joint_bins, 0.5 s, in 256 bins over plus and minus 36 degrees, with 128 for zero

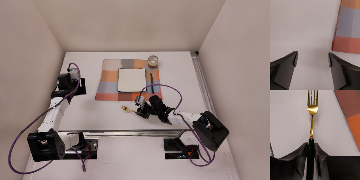R joints 42 75 23 16 -24 -15, 195 -46 54, 27 80 -53, 94 -33 -1, 12. L joints 5 66 48 -26 2 1, 317 332 150, 73 4 -69, 5 -100 0, 60. Camera -170 -28 966, 51 0 -86, -1 -100 -1

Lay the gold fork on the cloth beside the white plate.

127 126 132 120 127 128 0 128 128 128 128 128 128 187
